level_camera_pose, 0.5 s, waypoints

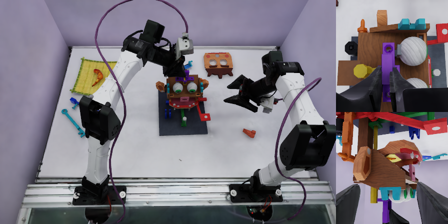R 248 751 501, -47 87 17, -30 2 -95, 60. L 68 697 562, 86 50 4, 5 0 -100, 10. Camera 954, 1 87 49, 100 -1 0
R562688375453587517470502405060 L517674391586550504505500400010

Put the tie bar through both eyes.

R562688375453587517470502405061 L517676390586550504504501400000
